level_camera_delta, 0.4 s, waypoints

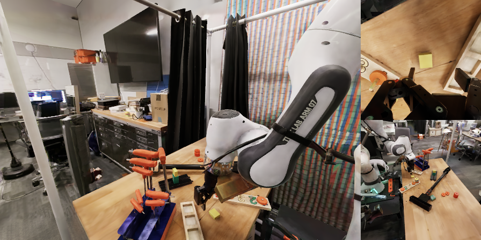R 103 415 428, -3 99 14, -92 3 -39, 66. Camera 474, -1 24 97, 100 2 0

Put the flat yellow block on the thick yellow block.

R510514506484490496501
